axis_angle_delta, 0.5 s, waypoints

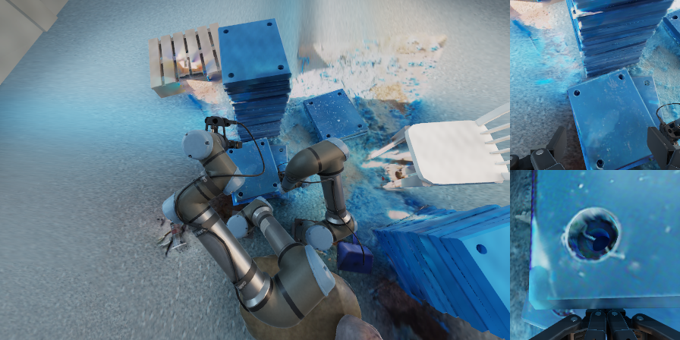R 342 -56 79, -31 24 -92, 92 31 -23, 1. L 370 272 727, 49 3 -87, 2 -100 -2, 88. Camera 75 74 1317, 29 9 -95, 12 -99 -6

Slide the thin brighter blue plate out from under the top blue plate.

right position: -0.5 0.9 0.2; rotation: 0.58 0.62 -0.53 0.9; gripper: 0.0
